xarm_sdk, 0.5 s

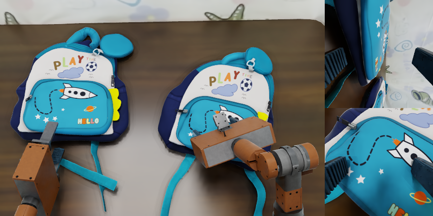R 354 -125 80, 52 17 -84, 33 -95 1, 88. L 324 257 105, 92 -13 -38, 37 -5 93, 88. Camera 61 9 957, 37 -1 -93, -2 -100 0
right.set_servo_cartesian([354.3, -124.9, 80.1, 179.1, -32.8, 19.5])
right.set_gripper_position(850)
left.set_servo_cartesian([324.3, 256.5, 104.9, 112.2, 0.0, 82.2])
left.set_gripper_position(850)

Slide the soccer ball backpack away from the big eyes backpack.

right.set_servo_cartesian([350.3, -149.7, 78.8, 178.9, -32.8, 25.7])
left.set_servo_cartesian([326.5, 257.1, 106.0, 112.1, -0.7, 82.1])
